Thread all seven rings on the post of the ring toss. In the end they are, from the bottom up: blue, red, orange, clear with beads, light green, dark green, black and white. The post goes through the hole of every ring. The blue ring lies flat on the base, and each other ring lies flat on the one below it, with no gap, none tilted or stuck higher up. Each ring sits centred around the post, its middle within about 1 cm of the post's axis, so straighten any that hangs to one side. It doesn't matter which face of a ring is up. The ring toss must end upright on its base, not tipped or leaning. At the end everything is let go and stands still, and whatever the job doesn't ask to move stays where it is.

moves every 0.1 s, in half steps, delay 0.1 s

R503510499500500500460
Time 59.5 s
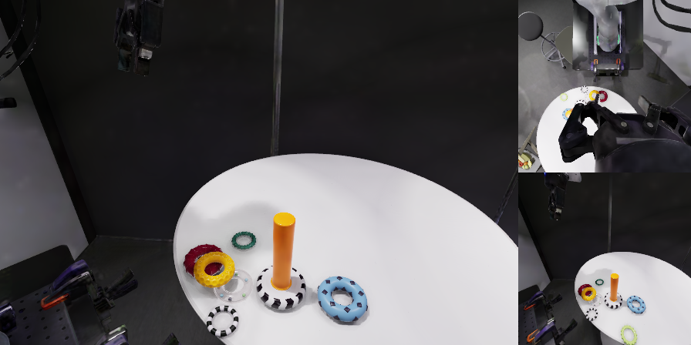C529 R443525371479595475434505575088e377458302

R505518498503502499460
R516546495503504499464
R524570492505508498473
R530590488507510499482
R534598486507512499491
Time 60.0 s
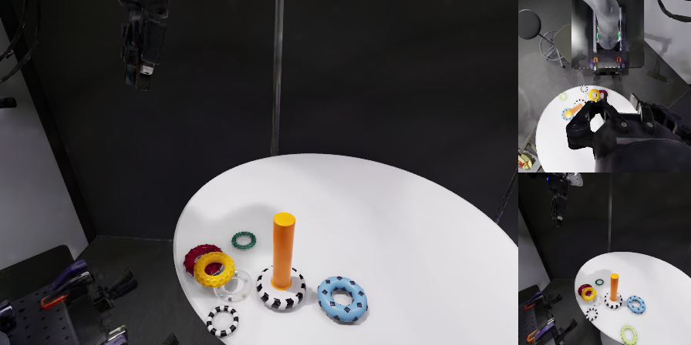C529 R445531371480595476435505576053e377458302

R532600485509512500500
R521574488507508499500
R519572489509508500500
R520574492510508498500
R524584492512510499500
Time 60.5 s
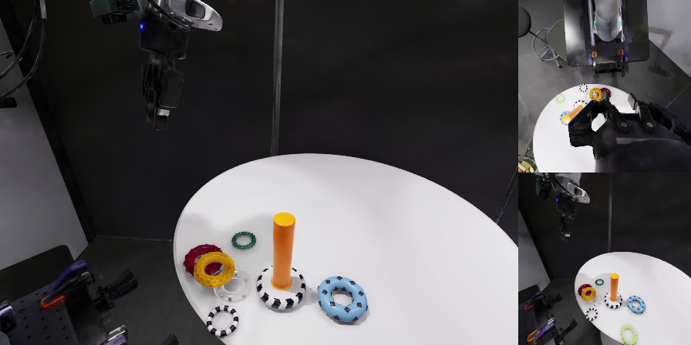C529 R451547369479596480440504580048e379458303

R520572492509508500500
R520578492511508501500
R523580494511508501500
R526588493512508499500
R521574493511506501500
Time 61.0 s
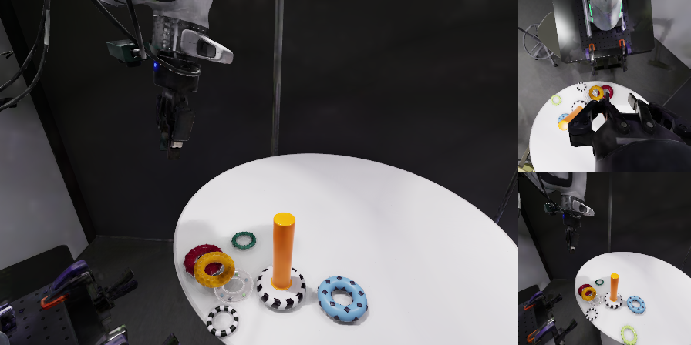C529 R456561368480597485444501583048e382458304

R521576493511506501500
R524578492511506501500
R527586491512508499500
R521572493509506500500
R521576493511508501500
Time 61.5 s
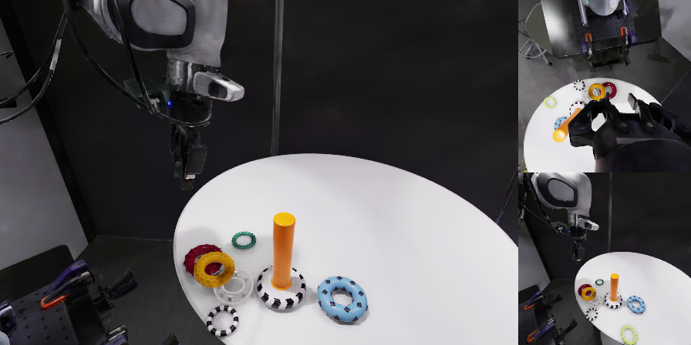C529 R461575366480598490448498586048e387458308

R523580494512510499500
R529588492513512500500
R522574491512508499500
R525576490513510500500
R526578493514514498500
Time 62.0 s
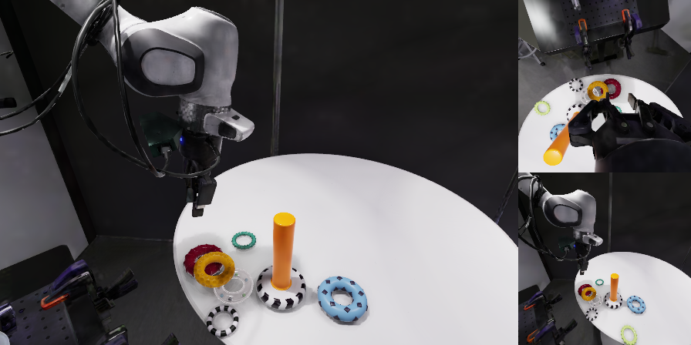C529 R465590365481598496454494589048e394459312

R527578491514514498500
R522568491512512499500
R521560490512510499500
R519550494512510499500
R516542495511510496500
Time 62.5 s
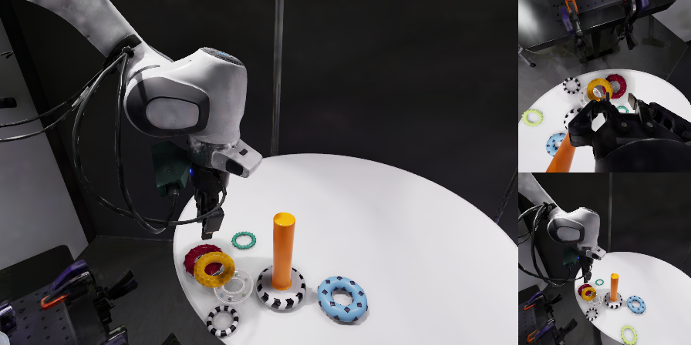C529 R469602364481598504462489592048e402461317

R514534494508508497500
R512528495508506497500
R509522496508504497500
R509520496508504497500
R508520493505504498500
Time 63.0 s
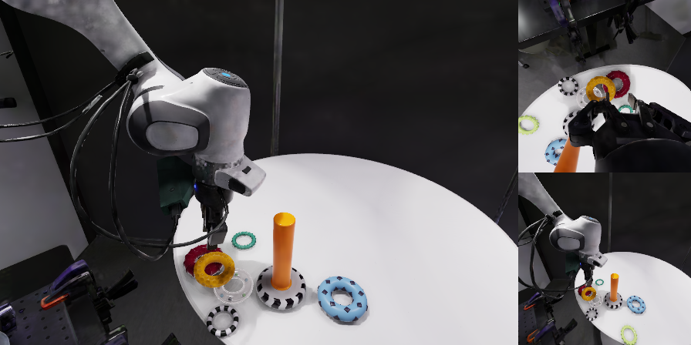C529 R472608364483598509467485593048e406463319

R506520492505504498500
R505516494
R504512496
R503506495
R502502496
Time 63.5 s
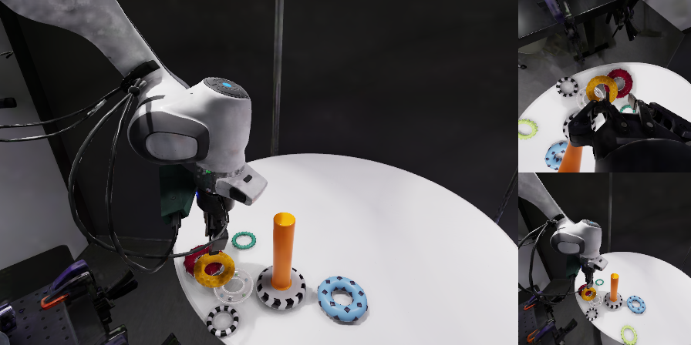C529 R472611363483598511469484594048e408464321

R502500496
R502500496
R500500496
R500500496
hold
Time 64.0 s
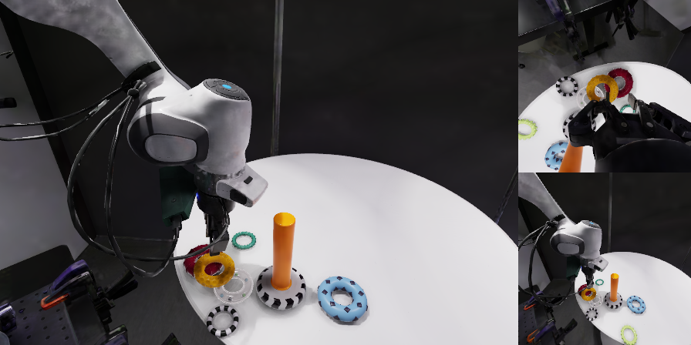C529 R473612363484598512469483594048e408464321

hold
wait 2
R498502499
R498506499
R498520499
R499530497
